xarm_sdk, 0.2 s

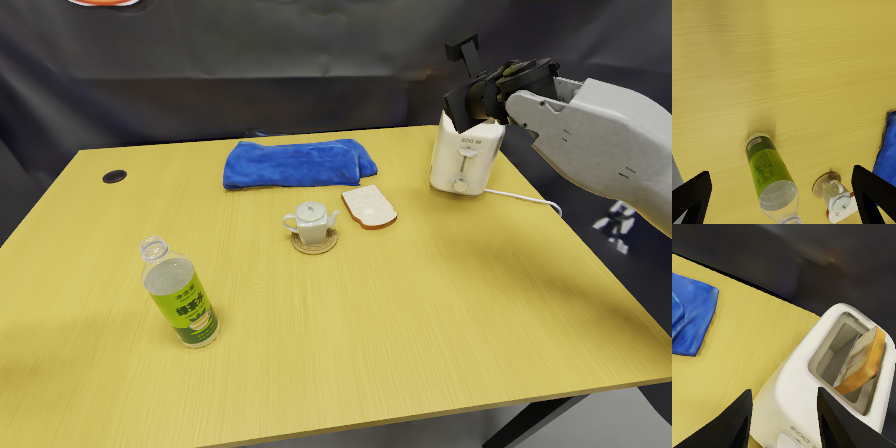R 746 -221 236, 89 2 -45, 21 -91 36, 39. L 419 419 278, 33 0 -94, 94 -1 33, 86. Base. Head -5 44. Camera 162 55 508, 72 -6 -69, -8 -100 -1
right.set_servo_cartesian([746.5, -220.6, 236.2, 141.5, -54.5, 45.8])
right.set_gripper_position(373)
left.set_servo_cartesian([419.2, 418.9, 277.7, 160.7, -0.1, 89.5])
left.set_gripper_position(811)
base.move(0.0, 0.0, 0.0)
head.move(-4.9, 44.0)

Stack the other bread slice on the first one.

right.set_servo_cartesian([763.9, -239.0, 253.5, 149.3, -56.0, 32.3])
right.set_gripper_position(378)
left.set_servo_cartesian([419.0, 418.9, 277.6, 160.7, -0.1, 89.6])
left.set_gripper_position(820)
